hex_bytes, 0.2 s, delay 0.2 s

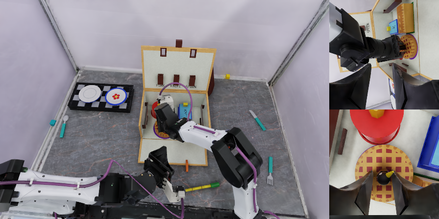R 13 831 473, -17 70 70, 98 1 22, 35. L 8 676 263, 66 32 68, -12 94 -32, 37. Camera 884, 1 83 55, 100 -2 0

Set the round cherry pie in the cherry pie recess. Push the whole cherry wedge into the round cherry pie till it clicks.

88B8197127D47FA7F2985800800800800800800963
